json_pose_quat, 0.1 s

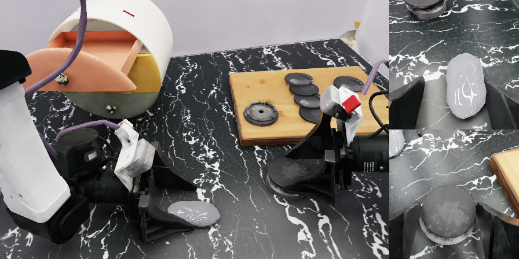R 248 -174 40, 37 89 -26, 92 -39 0, 69. L 216 16 17, -13 -99 -10, -99 13 1, 74. Camera -49 4 433, 73 -3 -68, -10 -99 -6
{"right": {"position": [0.248, -0.174, 0.040], "rotation": [0.335, -0.660, -0.441, -0.508], "gripper": 0.069}, "left": {"position": [0.216, 0.016, 0.017], "rotation": [0.508, 0.491, -0.555, 0.439], "gripper": 0.074}}

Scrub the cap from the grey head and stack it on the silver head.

{"right": {"position": [0.244, -0.174, 0.037], "rotation": [0.342, -0.666, -0.434, -0.500], "gripper": 0.054}, "left": {"position": [0.220, 0.013, 0.020], "rotation": [0.510, 0.489, -0.554, 0.440]}}
